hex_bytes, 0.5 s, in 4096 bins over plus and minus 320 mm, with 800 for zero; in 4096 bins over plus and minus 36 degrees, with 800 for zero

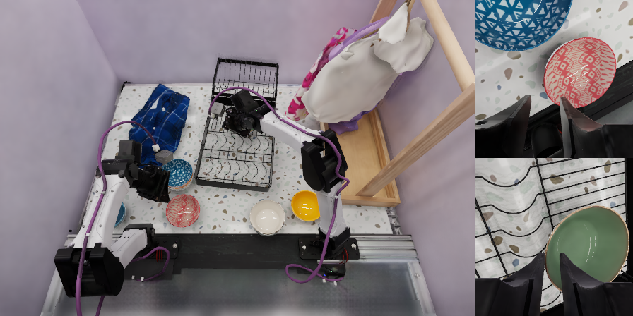R 1 848 608, -43 79 44, 32 -33 89, 20. L -249 838 326, 38 90 22, 88 -27 -40, 35. Camera 944, 0 87 49, 100 0 0

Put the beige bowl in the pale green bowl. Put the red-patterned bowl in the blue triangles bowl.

86B7CD70080B80D80DA51800800800800800800973
